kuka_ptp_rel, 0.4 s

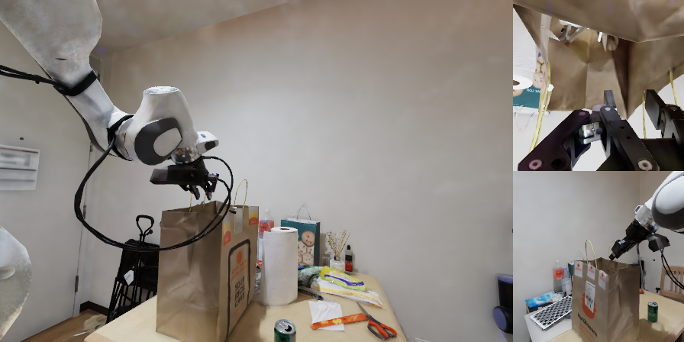R joints 3 -27 11 -153 22 173 -17, 535 109 424, 71 15 -69, -22 98 -1, 36. Camera -27 -295 462, 93 37 7, 37 -93 4

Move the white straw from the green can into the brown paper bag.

PTP_REL {A1 -6.55, A2 -1.34, A3 2.47, A4 16.38, A5 -6.84, A6 -31.59, A7 9.66}
GRIP(70.6)
